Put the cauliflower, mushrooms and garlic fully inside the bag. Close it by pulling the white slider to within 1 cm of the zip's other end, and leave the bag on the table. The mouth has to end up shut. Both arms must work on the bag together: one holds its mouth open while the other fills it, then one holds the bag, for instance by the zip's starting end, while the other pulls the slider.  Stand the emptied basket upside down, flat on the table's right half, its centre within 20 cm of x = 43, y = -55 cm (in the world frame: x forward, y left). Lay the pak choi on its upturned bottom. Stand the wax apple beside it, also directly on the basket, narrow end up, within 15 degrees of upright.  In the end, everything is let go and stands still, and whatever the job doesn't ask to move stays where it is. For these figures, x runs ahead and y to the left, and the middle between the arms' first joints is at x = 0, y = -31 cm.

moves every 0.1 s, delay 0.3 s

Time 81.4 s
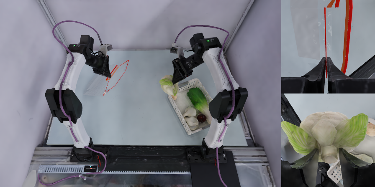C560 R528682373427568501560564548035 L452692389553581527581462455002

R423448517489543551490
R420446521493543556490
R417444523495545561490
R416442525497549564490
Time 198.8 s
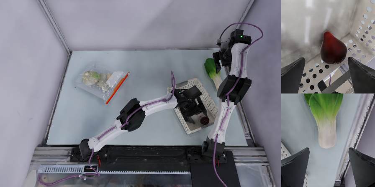C560 R616712410504597523599493511069 L577729342561580499576443532075

L508511497494485504500
L507512500497490503500
L507514501498494502500
L507518501499496503500
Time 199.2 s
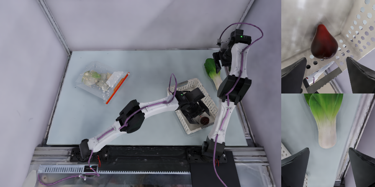C560 R616712410504597523599493511069 L580728340559581504570447547069

L507524499499498503500
L507529498499499504500
L505535496499499506500
L504533495499500506500
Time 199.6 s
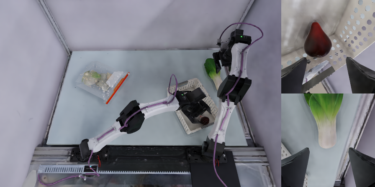C560 R616712410504597523599493511069 L582725342561579506566445550069

L502529495499500506500
L500526494498500505500
L499524495499500505500
L499524495499500505500
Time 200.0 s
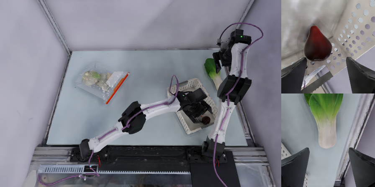C560 R616712410504597523599493511069 L583728342560579507567445550069

L499524495499500505500
L499522495499500505500
L499517496499500504500
L499507498
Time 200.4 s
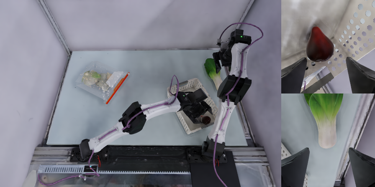C560 R616712410504597523599493511069 L583730342560580507567446550069

hold
L500495502
L500496502
L500497501
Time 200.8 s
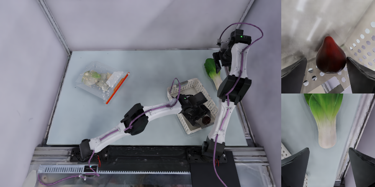C560 R616712410504597523599493511069 L583735340556583505570449551069

L500497501
L500497501
L500497501
L500497501
L500497501
L500497501
L500497501
L500498501
L500498501
L500498501
L500498501
L500498501
L500498500
L501498501499498499500
L503498501498497499500
L504499502497496499500
L505498502497496499500
L504498502498497499500
L503501501
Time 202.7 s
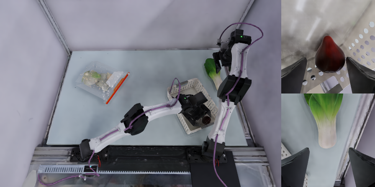C560 R616712410504597523599493511069 L583735340556582506568450553069

L500509500498499502489
L500510500499499502489
L500510500499500502492
L499514499
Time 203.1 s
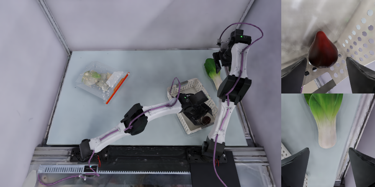C560 R616712410504597523599493511069 L585732341558581506566448555063

L498515500
L497512499
L499504500500500501491
L500497500500500499491
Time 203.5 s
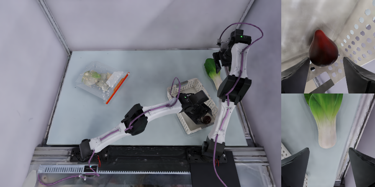C560 R616712410504597523599493511069 L584734341557582506567450555059

L501496500500500499494
L501496500
L501496500
L501496500
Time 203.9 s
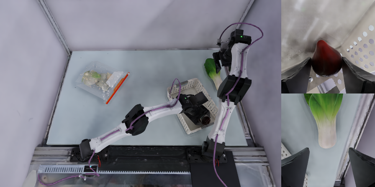C560 R616712410504597523599493511069 L584736341556583505567451556052

L501496501501500499490
L501496500501500499490
L501496501501500499491
L501496500
L500496501
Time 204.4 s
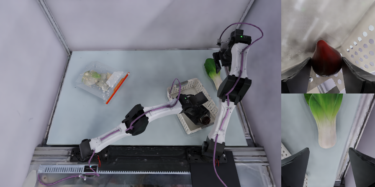C560 R616712410504597523599493511069 L584736341556583505567451556050

L500496501
L500497500
L499497499
L498497499
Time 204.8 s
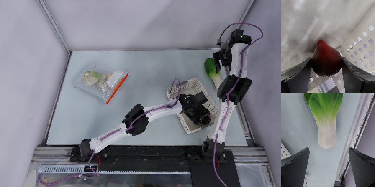C560 R616712410504597523599493511069 L585736341557582506567450555050

L498497500
L498497500
L499497499
L499497499
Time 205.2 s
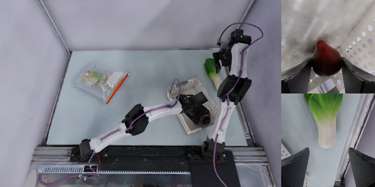C560 R616712410504597523599493511069 L585736341557582506566450555050

L499497499
L500497500
L500497500
L500497500
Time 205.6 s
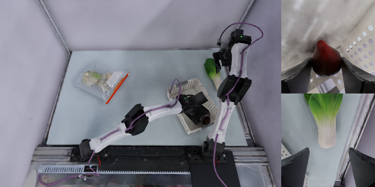C560 R616712410504597523599493511069 L584736341557582506567450555050

L501497501
L501497500
L501497501
L502497501
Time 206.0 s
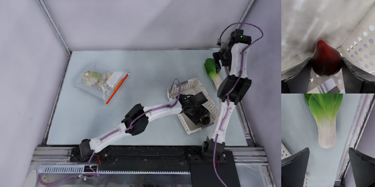C560 R616712410504597523599493511069 L584736341556583505567451556050

L502497501
L502497500
L502497500
L502497501
L502498501
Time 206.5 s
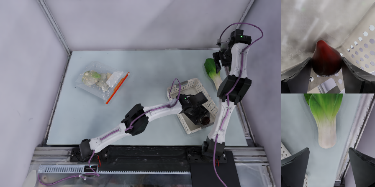C560 R616712410504597523599493511069 L584736340556583505567451556050

L502498501
L502499501
hold
hold
L500503500
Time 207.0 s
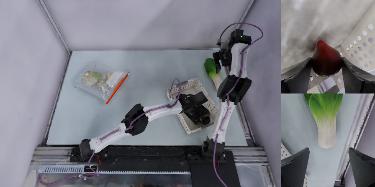C560 R616712410504597523599493511069 L584735341556582506567451556050

L499504500
L500504500
L496490499
L493476499
R499500499 L487461499503501501490
R498499498 L482446499506502501490
R494499490498498501500 L475434499512504501490
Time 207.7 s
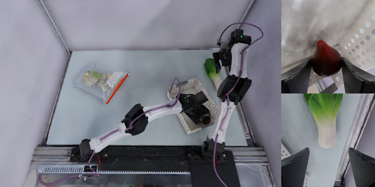C560 R616712410504597523599493511069 L584734341557582506567450555050

R490496484498497501500 L467433500517506503490
R481494471497494502491 L456447502523507506490
R475492462497492503491 L449462506527508508490
R469491456496490504486 L441482511531509510490
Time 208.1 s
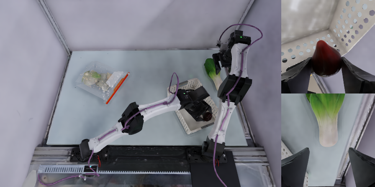C560 R615714407503598519599494512069 L580714341559580511566444550049

R464491457496488505492 L442488517535511509490
R461495456495487506488 L441494524539512507490
R459500452493487507493 L441496529542513506490
R460501449492488507488 L440496534543513505490
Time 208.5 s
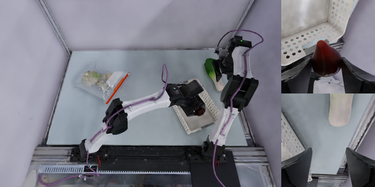C560 R609710390500599512598497518055 L562701341555579526574439530049

R460501448492488507492 L440494538545513504490
R470501466494491506494 L442492538545513504490
R480502482496494505500 L442492536546513504490
R490504495497496504500 L443491535545513504504
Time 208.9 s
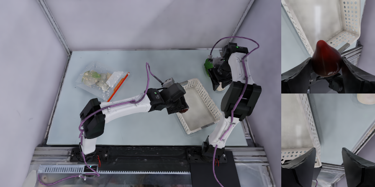C560 R598709374495600505596503529041 L541700346555570545579439498049

R493508497496498504500 L443491533545513505500
R493508497496498504500 L443490533545513505490
R493508497496498504500 L444489531546514505490
R494507497496499503500 L444489528545515505504
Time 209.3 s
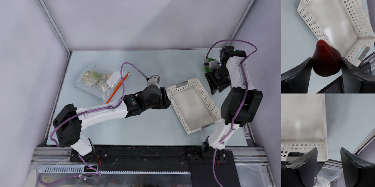C560 R595707370494600505594504533041 L517698355559549564579451464049

R495507497496499502500 L446489525545516506500
R497506497496499502500 L447487522545517506490
R498506498497499501500 L449487519545519507490
R499503498 L470489509534517505504
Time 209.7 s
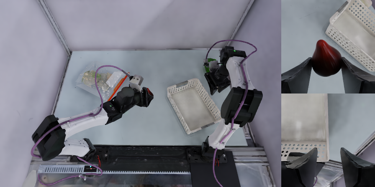C560 R593708370492600504594506534041 L495697365563526574578474443049

L492490499524515504500
L510492491514513502490
L511499490508510502490
L507506492504506502504
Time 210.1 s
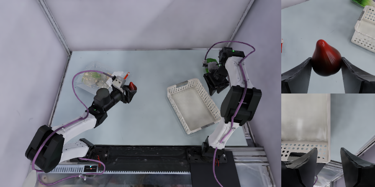C560 R593709370491600502594508534041 L482693371568507573573495432049

L506509493502505502500
L504509495501503501500
L503508497500502501490
L502507500
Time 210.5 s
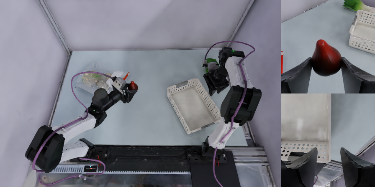C560 R593709369491600502594508534041 L484691370572503570570499428049

L501507501498500501504
L500506501
L499504500498499500490
L499502500
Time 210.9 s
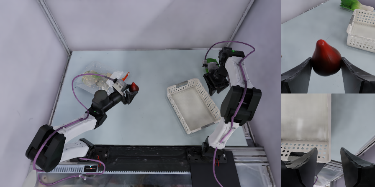C560 R593709369491600502594508534041 L485693369573503568568500427049

L499502500499500500504
hold
hold
R500512500 L499501501499500500490
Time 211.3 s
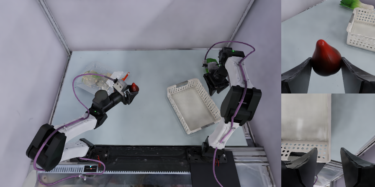C560 R593709369491600502594508534041 L485693369573504568568500427049

R499523499
R499524499 L499501501499500500504
R500523503502500499494
R501519509505500499494 L500501500499500500490
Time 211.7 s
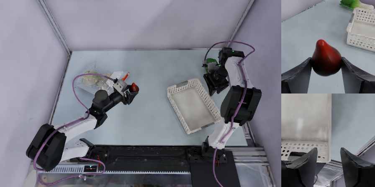C560 R592712368490600499594510534041 L485693369573504568568500427049

R501520508505501499500
R501516507504501499500 L500501500499500500504
R502513508504501499500
R502510509504501499500
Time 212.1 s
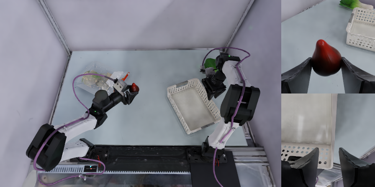C560 R592719366490599497593511534036 L485693369574504568568500426049

R501512507503501499500 L500500500500499500490
R501512505
R501513504 L500499501500499500504
R501513505 L499499502
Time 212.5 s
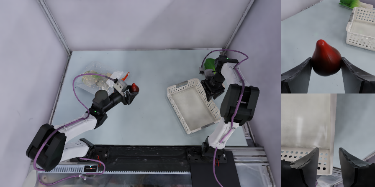C560 R592722367490600499593510534036 L485694369574504568568500426049

R502511505
R502509505502501499482 L499499501501499500490
R501507504502501499482
R501506504501501499487 L500498501501500500504
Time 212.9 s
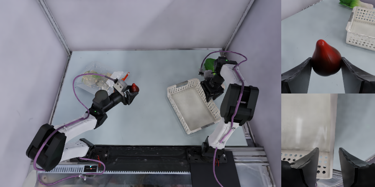C560 R592724367490600500593509535033 L485694369574505568568500426049

R501505503
R502504504
R502504503 L500499501501500500490
R502504502500501500482
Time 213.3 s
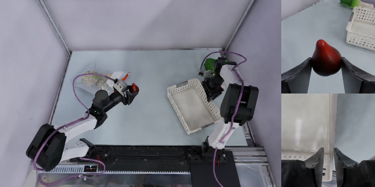C560 R592725367490600500593509535018 L485694369573505568568500427049

R501503500499501500482 L500499501501500500504
R501503499499501500490 L500498500
R500503499499501500495 L500497500
R500503499499501500495 L500497500501500499490
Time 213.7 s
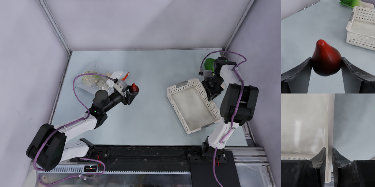C560 R592725369491600502593508535006 L485694369573505568568500427049

R500503499499501500495 L500497500
R500503499 L500497500501500499504
R500502499
R500502499
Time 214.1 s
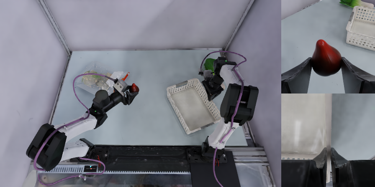C560 R592725369491600502593508535006 L485694369573505568568500427049

R500502499 L500500500500500500490
R500502499
R500502499 L500500500500500500504
R500502499
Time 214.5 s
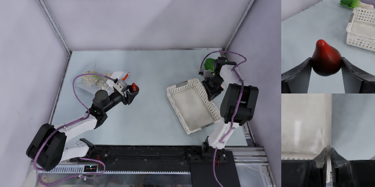C560 R592725369491600502593508535006 L485693369573504568568500427049

R500502499
R500488499499500500495 L500500500500500500490
R500474500499499499495
R497459505501495495495 L500500500500500500504
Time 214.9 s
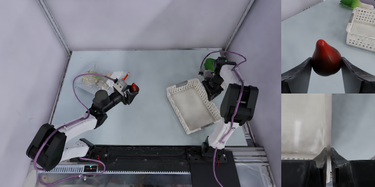C560 R592725369491600502593508535006 L485693369573504568568500427049

R494446510503491491495
R488437516506483486495
R484434517507478482495 L500500499500500500490
R484435517509474479495
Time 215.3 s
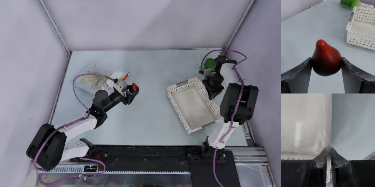C560 R592718372497600503592502539006 L485693369573504568568500427049

R486437518510472477495 L500501500500500500504
R489440521514472477495
R491440524517471478495
R491442527521471479495 L500501499499500500490
